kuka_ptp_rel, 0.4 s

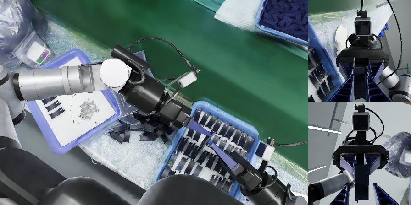R joints -15 -11 -1 -65 -125 93 -130, 307 -18 238, 17 90 40, 35 33 -88, 33. L joints -29 61 -38 -111 124 39 96, 323 9 252, 13 -94 -30, -33 -33 88, 17. Camera 122 44 898, 29 18 -94, 53 -85 0

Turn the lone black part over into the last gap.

R: PTP_REL {A1 0.10, A2 -1.32, A3 3.81, A4 -1.53, A5 -2.43, A6 -3.09, A7 -0.49}
R: GRIP(29.7)
L: GRIP(11.3)
